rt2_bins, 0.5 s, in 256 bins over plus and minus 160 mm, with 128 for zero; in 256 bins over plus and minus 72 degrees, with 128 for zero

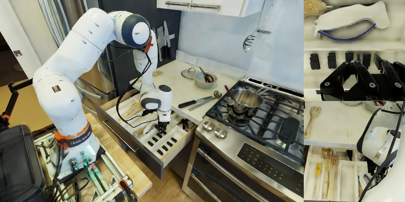R 451 -110 -139, 0 1 -100, 100 -2 0, 38. Camera -77 -525 638, 56 55 -62, 69 -72 -1

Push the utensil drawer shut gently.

0 126 128 175 128 128 128 144
